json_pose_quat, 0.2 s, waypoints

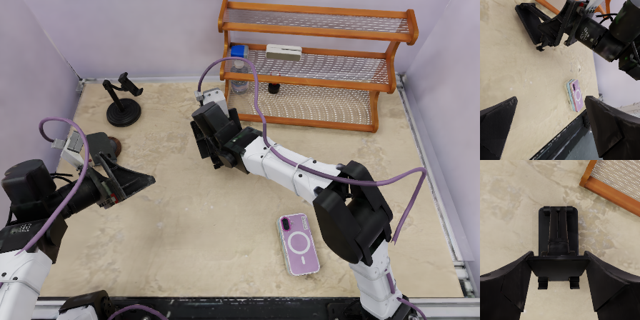R 439 55 106, 72 23 -65, 33 -94 3, 67. L 267 213 211, 68 -65 -35, -17 -60 78, 92. Camera -2 -17 802, 48 2 -88, 0 -100 -2
{"right": {"position": [0.439, 0.055, 0.106], "rotation": [0.057, -0.895, -0.157, -0.413], "gripper": 0.067}, "left": {"position": [0.267, 0.213, 0.211], "rotation": [0.437, 0.817, 0.091, 0.366], "gripper": 0.092}}

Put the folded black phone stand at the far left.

{"right": {"position": [0.472, 0.150, 0.111], "rotation": [0.150, -0.837, -0.299, -0.432], "gripper": 0.042}}
